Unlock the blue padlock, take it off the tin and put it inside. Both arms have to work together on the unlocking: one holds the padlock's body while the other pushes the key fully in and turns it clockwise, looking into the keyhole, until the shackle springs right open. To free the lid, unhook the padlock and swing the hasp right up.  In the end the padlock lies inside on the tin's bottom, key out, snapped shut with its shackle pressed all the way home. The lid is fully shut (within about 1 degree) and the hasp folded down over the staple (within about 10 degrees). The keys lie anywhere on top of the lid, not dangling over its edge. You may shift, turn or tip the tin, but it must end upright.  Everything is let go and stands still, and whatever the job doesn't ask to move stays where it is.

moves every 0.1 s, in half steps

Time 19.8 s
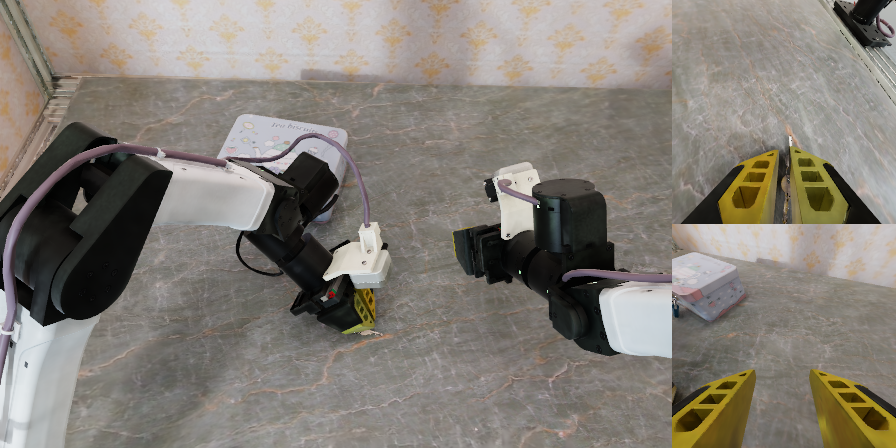C551 R547655371474554580595500531050 L511673347565567464470480407009

L497462503532504545506
L497462505532504545500
L496462507532502543505
L495462510534500542500
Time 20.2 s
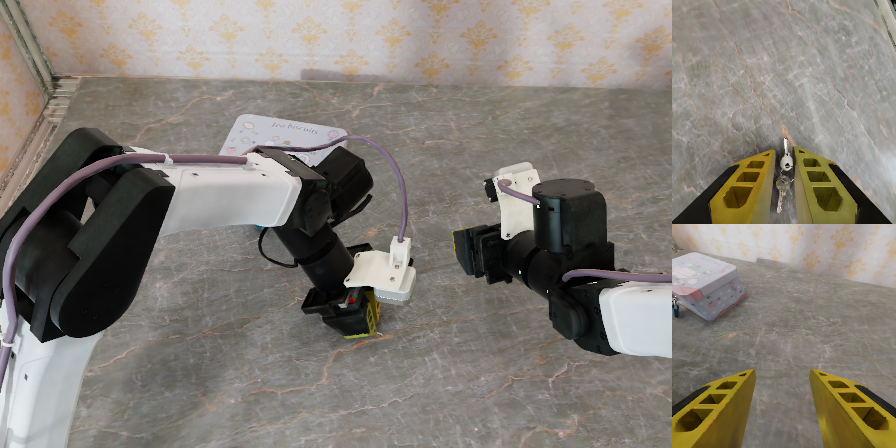C551 R547655371474554580595500531050 L512673345546584471469485406016

L492462509532500543505
L492460509534500544500
L495458512534500542505
L492464509534500544500
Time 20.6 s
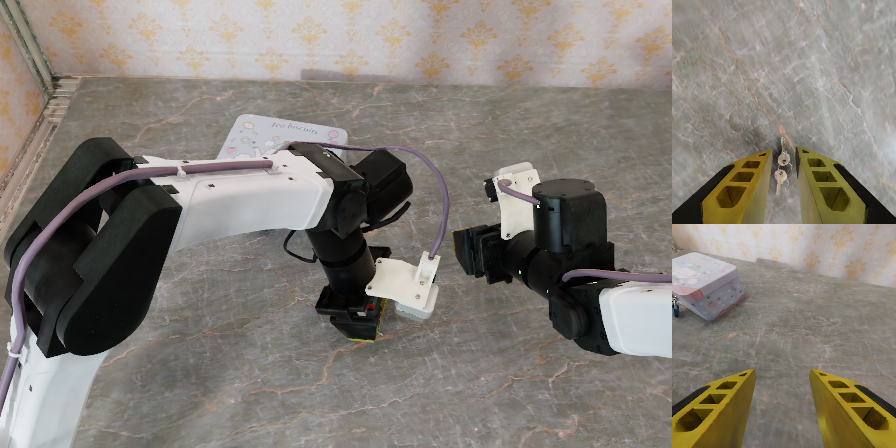C551 R547655371474554580595500531050 L512671344527595483468492406022

L488470508530498545505
L485480507529498548500
L481490508522496537500
L479496506514496527500
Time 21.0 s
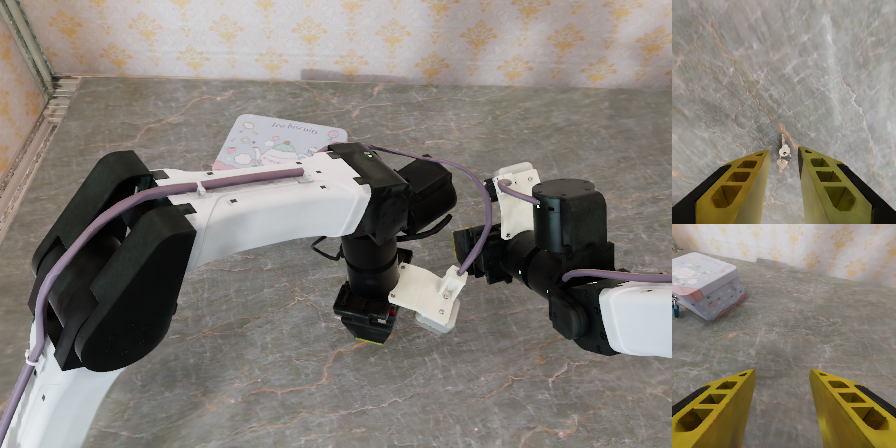C551 R547655371474554580595500531050 L513669343509599494467497406026

L480494508509494516500
L489490512507496508500
L495490512506496505500
L497490511505496503500
